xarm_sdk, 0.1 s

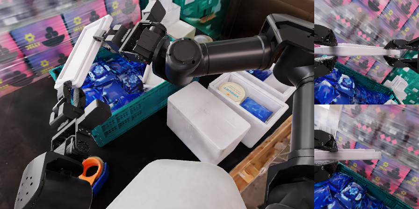R 667 -201 409, 90 15 -40, -29 -47 -83, 19. L 603 -58 345, 90 -42 -9, -31 -50 -81, 19. Camera 105 -3 804, 48 -37 -79, -61 -79 0
right.set_servo_cartesian([667.3, -200.6, 408.6, -115.7, -22.5, -70.3])
right.set_gripper_position(174)
left.set_servo_cartesian([603.0, -57.8, 345.3, -96.3, -35.7, -111.1])
left.set_gripper_position(172)

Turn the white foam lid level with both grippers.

right.set_servo_cartesian([662.0, -209.0, 396.4, -108.4, -16.9, -72.7])
right.set_gripper_position(108)
left.set_servo_cartesian([602.8, -58.2, 347.6, -94.7, -26.7, -112.1])
left.set_gripper_position(103)
